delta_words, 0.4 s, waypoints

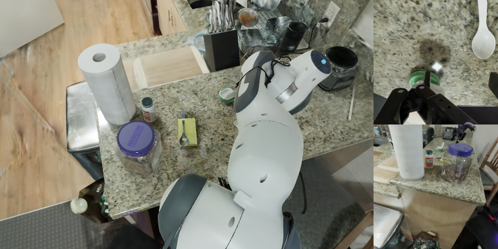R 229 722 543, -28 91 30, -58 8 -81, 77. Camera 804, 0 84 54, 100 0 0

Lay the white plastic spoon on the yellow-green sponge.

R right 30 down 20 near 58 tipnear 15 ccw 14 tipright 19 close 1
